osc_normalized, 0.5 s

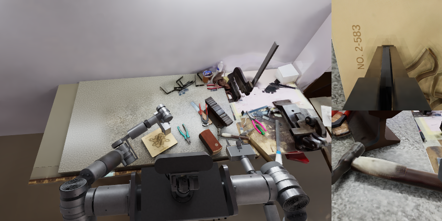R 360 -416 85, 91 1 -41, 2 -100 2, 80. L 490 53 39, 0 0 -100, -89 -46 1, 0. Camera -95 45 1246, 53 -2 -85, -7 -100 -2

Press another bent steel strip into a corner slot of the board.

[0.000, 0.000, 0.000, 0.000, 0.000, 0.000, -1.00, 0.171, -0.023, 0.125, -0.067, -0.064, 0.201, 0.10]
